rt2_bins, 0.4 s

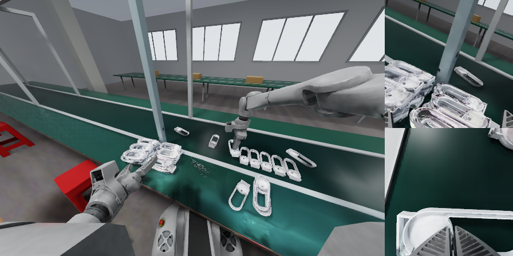R 457 -277 64, 0 1 -100, 100 -7 0, 4. L 215 256 207, 94 -2 -35, 10 -95 30, 119. Base. Camera -117 26 611, 84 0 -55, 0 -100 0

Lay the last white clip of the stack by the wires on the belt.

0 130 127 112 128 127 78 255 128 128 128 128 128 128 3 128 128 128
